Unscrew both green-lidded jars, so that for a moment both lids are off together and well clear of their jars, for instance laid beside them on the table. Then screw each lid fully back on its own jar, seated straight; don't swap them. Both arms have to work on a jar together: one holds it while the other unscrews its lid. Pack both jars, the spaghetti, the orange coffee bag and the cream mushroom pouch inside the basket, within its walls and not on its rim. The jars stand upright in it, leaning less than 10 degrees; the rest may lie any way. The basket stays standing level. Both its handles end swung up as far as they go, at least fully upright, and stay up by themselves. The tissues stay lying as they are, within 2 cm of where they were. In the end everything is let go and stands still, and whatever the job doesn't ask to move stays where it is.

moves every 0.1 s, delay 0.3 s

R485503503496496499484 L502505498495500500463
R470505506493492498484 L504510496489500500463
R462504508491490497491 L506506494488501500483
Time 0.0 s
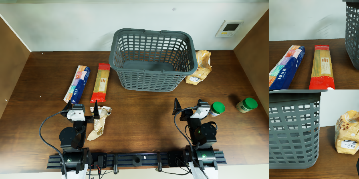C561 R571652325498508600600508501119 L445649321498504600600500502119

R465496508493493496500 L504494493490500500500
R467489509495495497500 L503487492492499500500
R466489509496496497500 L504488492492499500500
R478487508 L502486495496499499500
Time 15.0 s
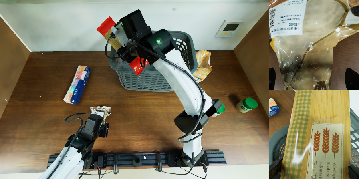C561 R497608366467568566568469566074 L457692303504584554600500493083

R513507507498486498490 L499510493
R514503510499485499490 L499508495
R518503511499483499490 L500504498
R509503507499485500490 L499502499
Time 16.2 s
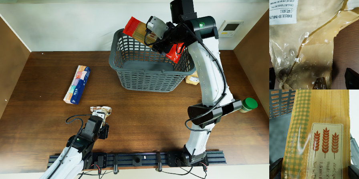C561 R532608377468573561547457577074 L457695302505585552600500491063

R494564522489478497490 L500500500500500500491
R487566520489477498490 L500500500500500500492
R483554513490481501490 L500500500500500500492
R480556511490481503490
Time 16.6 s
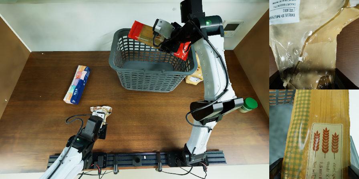C561 R540615382467576556534455583074 L457695302505585552600500491054

R480560512489481504490
R480567514488480503490
R482561511488484504490
R482562511489485506490 L500496500
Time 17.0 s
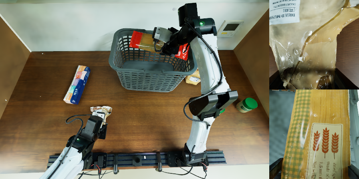C561 R540625385465580549519455587074 L457695302505585552600500491054

R481560510490484508490 L500491500
R481565511489483508490 L500488500
R481560506488485508490 L501487502
R480563506488486510490 L502477505
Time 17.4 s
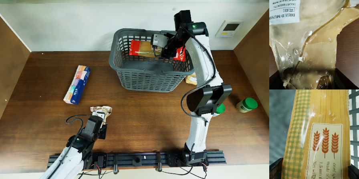C561 R540635388464583543510458590074 L457695302505585552600500491054

R480562507490486512490 L502467506
R480566508490485514490 L503460509504500499490
R481560502488487513490 L505464512506500498490
R480563501488488513490 L504474511505499498490
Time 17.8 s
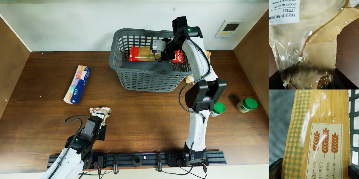C561 R540647392462585537501460592074 L456694299503587548600502491054

R479559500490488514490 L503483508503499498490
R478557500491488515490 L502486507503499499490
R479556497489489515490 L502486507503499499490
R480552495489491515490 L502486507503499499490
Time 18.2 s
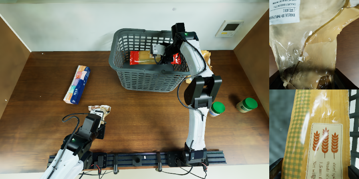C561 R541658396458585533495461592074 L457687300504586550600501491054

R479547493490492514490 L502486507503499499490
R479541491490493514490 L502489506
R479538490490494514490 L501494503
R479538490490494513490 L500498501
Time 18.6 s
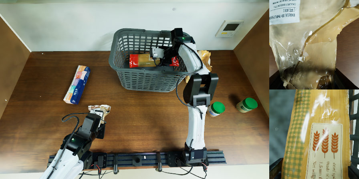C561 R541668399454583531491461592074 L457685301504586552600500491054

R480539489489494513490
R481538489489494513490
R481539490489494513490
R481538489489494513490
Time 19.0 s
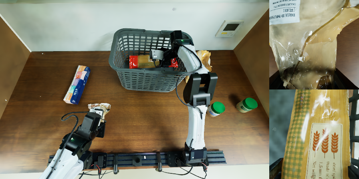C561 R540670399453583531491461592073 L457684302505585552600500492054

R481535489490495513490
R481532489490495513490
R481529488490495513490
R481527488490495513490
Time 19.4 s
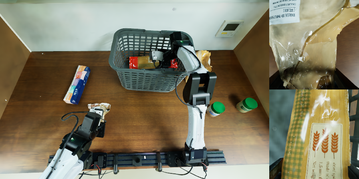C561 R540673400453583530490461592073 L457684302504585553600500492054

R481527488490495513490
R482525488490495512490
R484517490492496510490
R486505492496497509490
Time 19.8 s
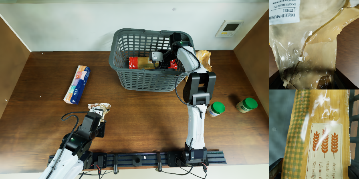C561 R540675399451583529491463592073 L457684302504585553600500492054

R488494496499497508490
R490490498500498506490
R493489500501498505490
R496491501501499503490
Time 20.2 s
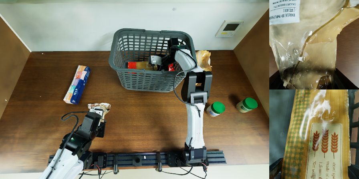C561 R538683397447582521490470595073 L457684302504585553600500492054

R498491503
R500493503
R500493504
R500495503
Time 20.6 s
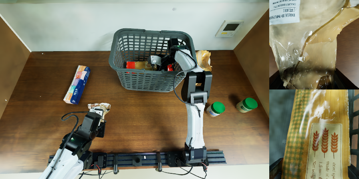C561 R536682396443580519491470595073 L457684302504585553600500492054

R501496503
R501498502
hold
hold
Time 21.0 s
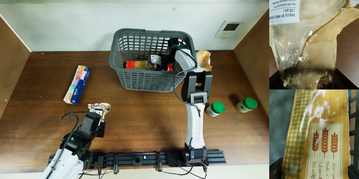C561 R535681396442579520491469595073 L457684302504585553600500492054

hold
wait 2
R501501500500500499518
R501501500500500499518
R501502500500500499513
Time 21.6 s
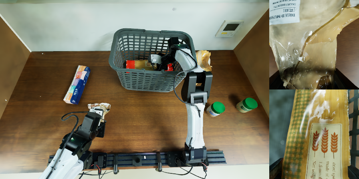C561 R535680397442579520491469595073 L457684302504585553600500492054

R503509496498501497500
R504511496498501497500
R504511496498501497500
R504496493498502496500 L503478509502499498490
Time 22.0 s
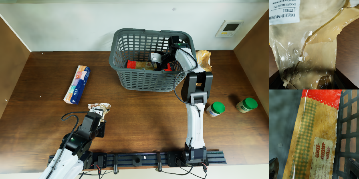C561 R534678398440577521491467594090 L457684302504585553600500492054

R504479493498503495500 L506456518505498496490
R503458490500505494500 L509439526508498494490
R502441494503506494500 L509437526508497493490
R510430493504513496500 L508440524506497493490
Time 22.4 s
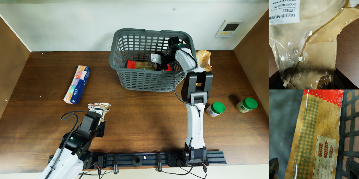C561 R536679395442580518491471595090 L458678304505584554600500492054

R516427492503518499500 L508440525506497493490
R525433486500522502500 L508439526506497492490
R531441484497524503500 L508440526506497492490
R538449483496526504500 L509441527505497492490
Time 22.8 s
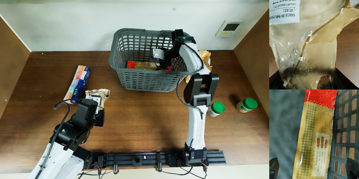C561 R539659392447581526497468595090 L461655313508578562600495494054

R542453482495527505500 L511441528505498492490
R543454480496526506500 L515446533504498492490
R544455478496526506500 L518451537503499491490
R540463480497522506500 L521465536501500492490
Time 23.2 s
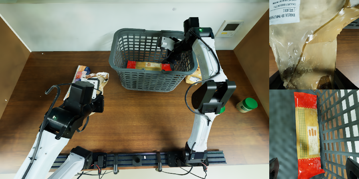C561 R549638387451579538520468593090 L465634323511574567599490495054

R536469482497520505500 L523477533500501493490
R532472483498517505500 L523484530499502494490
R521480489499513504500 L517491520498502495490
R523481488500512503500 L519491520498503496490
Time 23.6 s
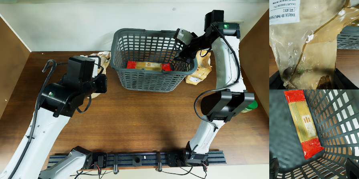C561 R563625379457578546542472586090 L470619336514570570599484496054

R527482485499513504500 L523491524498503495490
R531482481498514504500 L527489531499503495490
R524486486499511504500 L521496521498503496490
R524490487499510504500 L521496521498503496490
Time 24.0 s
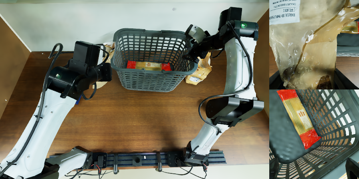C561 R571619375461577550553474581090 L476614345517570569598481495054

R528494485498511504500 L523493524499503495490
R532497481496512505500 L528491532499504495490
R524500485496510504500 L522498522498503496490
R523507487496509504500 L522500522498503496490
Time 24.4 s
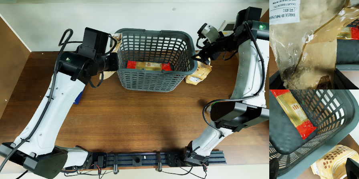C561 R581615370465576554562475574090 L482612353520570569597479493054

R526513487495509505500 L524499525498503495490
R532516485495510505500 L528497532499504494490
R525512490496508504500 L522502523497504495490
R523514491496507503500 L523508522497504495490
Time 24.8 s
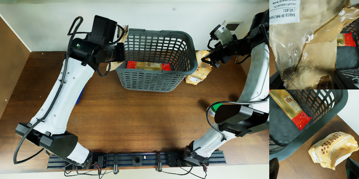C561 R592615364470577556571479567090 L489609364524569568596475491054

R525517490496507503500 L526509524497504495490
R531522488496508503500 L530510530497504494490
R524517492497506502500 L523513521497504496490
R522516492497505502500 L521522517495503496490
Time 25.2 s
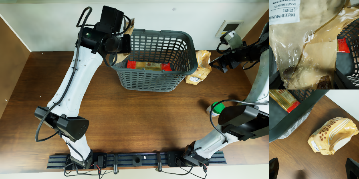C561 R601618360474579556578483560090 L495609372528569567595472489054

R525518491497506502500 L520527515494503495490
R531523489495507502500 L523531518493503495490
R524519491496505502500 L519528514493503496490
R524521492496505502500 L518533508491502496490
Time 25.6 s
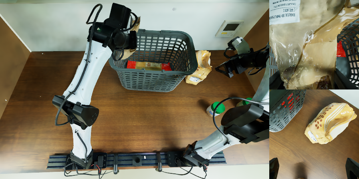C561 R610623357478580555583486554090 L501614380531570565594469488054

R528527491495506502500 L516537503489501497490
R533531490494507503500 L517541502488501497490
R527527492494506503500 L514536501489501497490
R527531493493505503500 L511540499488499498490
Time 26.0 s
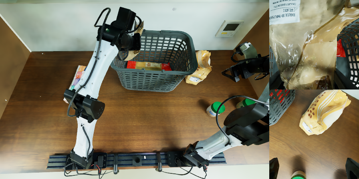C561 R620628352482581555588488547090 L507624385533574559594466490054

R531536492492506503500 L509540497487498498490
R536540490491507504500 L509547496485496499490
R530536492492506503500 L508544496487497499490
R529535492492506503500 L505545497488496499490
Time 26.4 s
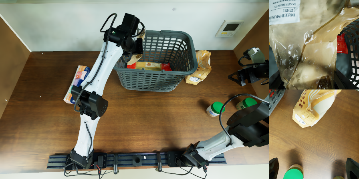C561 R628630349485582555591489541090 L509633385533578553593465494054

R531534490493507503500 L501545495488494499490
R536538488492508504500 L498552495487493500490
R530534490493506503500 L498542495489494500490
R530533490493506503500 L496543495491494500490
